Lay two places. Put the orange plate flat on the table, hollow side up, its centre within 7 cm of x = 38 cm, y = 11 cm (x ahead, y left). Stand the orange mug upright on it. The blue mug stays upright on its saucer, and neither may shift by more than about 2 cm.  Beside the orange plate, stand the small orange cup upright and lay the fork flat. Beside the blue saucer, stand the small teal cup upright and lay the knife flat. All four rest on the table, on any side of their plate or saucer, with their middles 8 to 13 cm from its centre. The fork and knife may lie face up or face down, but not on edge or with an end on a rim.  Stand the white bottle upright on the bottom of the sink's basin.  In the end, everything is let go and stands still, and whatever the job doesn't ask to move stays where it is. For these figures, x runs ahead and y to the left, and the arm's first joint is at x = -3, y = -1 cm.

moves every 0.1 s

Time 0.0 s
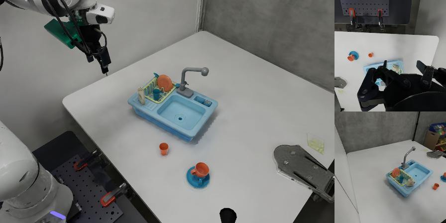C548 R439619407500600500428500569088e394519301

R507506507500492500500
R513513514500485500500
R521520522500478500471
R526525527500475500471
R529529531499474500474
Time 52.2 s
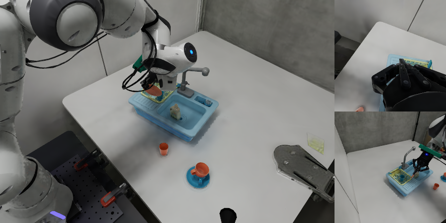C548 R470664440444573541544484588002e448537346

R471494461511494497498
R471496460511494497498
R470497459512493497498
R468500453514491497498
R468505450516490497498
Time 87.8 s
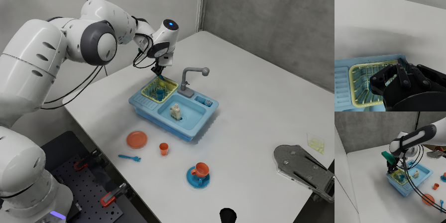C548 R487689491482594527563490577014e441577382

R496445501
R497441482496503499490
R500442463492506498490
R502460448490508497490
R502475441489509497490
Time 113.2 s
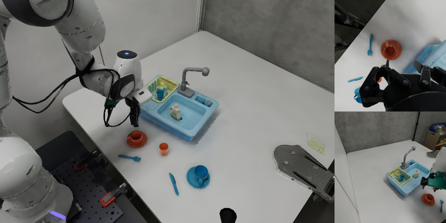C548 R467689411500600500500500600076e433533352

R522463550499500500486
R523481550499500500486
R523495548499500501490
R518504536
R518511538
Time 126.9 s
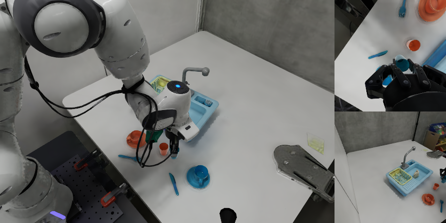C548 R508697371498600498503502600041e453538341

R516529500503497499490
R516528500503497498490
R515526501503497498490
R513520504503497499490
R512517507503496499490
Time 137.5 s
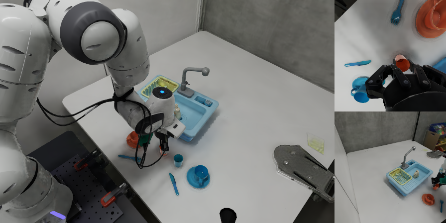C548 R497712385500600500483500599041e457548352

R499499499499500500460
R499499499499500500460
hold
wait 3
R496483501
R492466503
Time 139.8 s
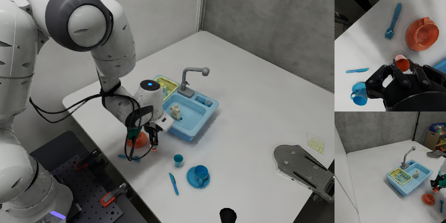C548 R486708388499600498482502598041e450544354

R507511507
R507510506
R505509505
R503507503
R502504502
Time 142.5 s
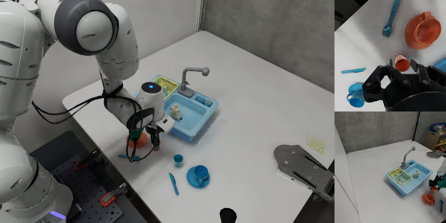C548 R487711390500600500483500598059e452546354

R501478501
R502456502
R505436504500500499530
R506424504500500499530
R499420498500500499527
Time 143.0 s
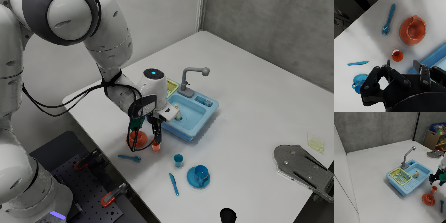C548 R489698392499600500483500598072e446538349

R493421491500500499517
R491445489500500499507
R492468489
R495488492
R498500494
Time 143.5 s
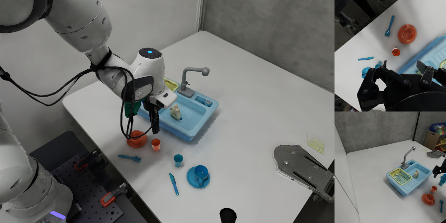C548 R487678391499600501483499598088e434526336

R501504497
R502503498
R503502500
R503502501
R502502502
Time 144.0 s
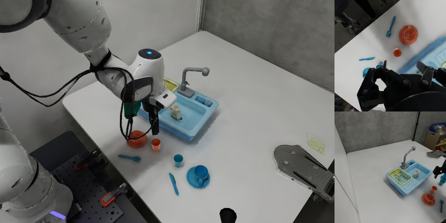C548 R487678389499600500482500598088e434525336

R502502502
R502502502
R502502502
R502502502
R502501502
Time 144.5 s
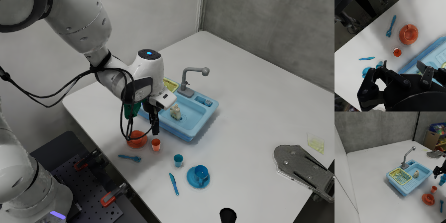C548 R487678390500600500482500598088e434526336

hold
hold
hold
hold
hold
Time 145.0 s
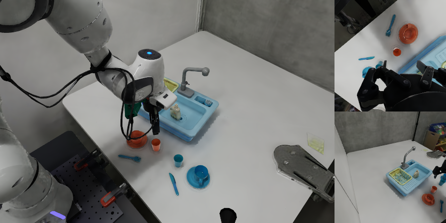C548 R488678390500600500483500598088e434526337

hold
hold
hold
hold
hold
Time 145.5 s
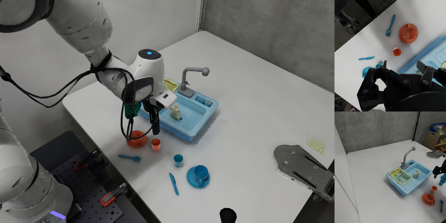C548 R488678390500600500483500598088e434526337

hold
hold
hold
hold
hold
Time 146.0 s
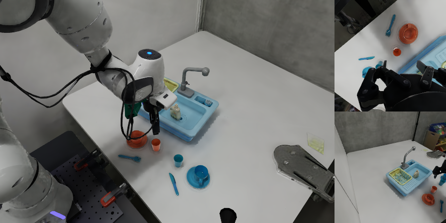C548 R488678390500600500483500598088e434526337

done
